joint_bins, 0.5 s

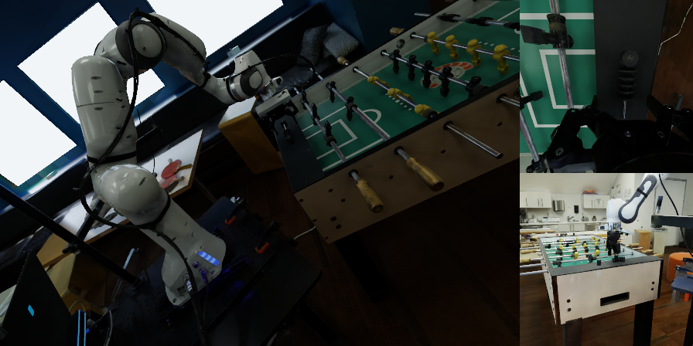R joints 13 33 6 -114 -5 147 -36, 577 202 148, 2 -1 -100, -84 53 -2, 87. Camera 78 -721 663, 26 82 -51, 68 -53 -51

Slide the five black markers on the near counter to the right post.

127 112 130 128 131 111 126 255
